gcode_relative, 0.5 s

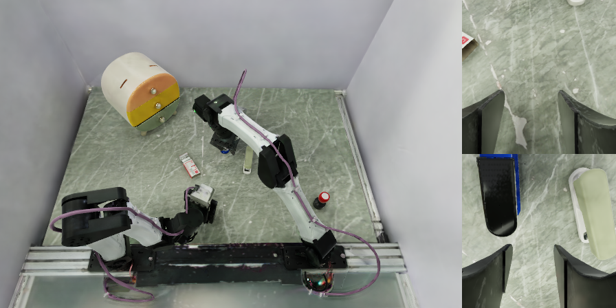R 379 -30 64, 24 -29 -93, -45 -88 16, 45. L 189 42 41, 85 -42 -30, -44 -90 0, 56. Camera -186 4 948, 52 -4 -85, -2 -100 4

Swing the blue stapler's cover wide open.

T1 G91 G1 X9.7 Y3.5 Z7.4 A1.4 B-2.2 C-0.1 S45.7
T2 G91 G1 X0.0 Y0.0 Z0.0 A0.0 B0.0 C0.0 S56.4
